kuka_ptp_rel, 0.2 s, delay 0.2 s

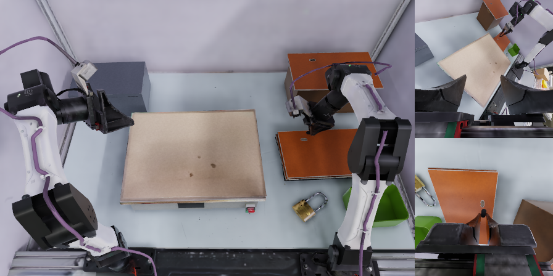R joints 0 124 109 -80 -25 -99, 407 -271 94, -6 41 -91, 99 14 -1, 12. L joints 25 85 88 -75 67 38, 298 283 301, 51 -78 -36, -62 -62 48, 86. Camera -169 34 937, 54 3 -84, 4 -100 -2

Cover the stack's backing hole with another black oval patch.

R: PTP_REL {A1 0.55, A2 -0.28, A3 -1.73, A4 1.66, A5 0.04, A6 0.11}
R: GRIP(0.0)
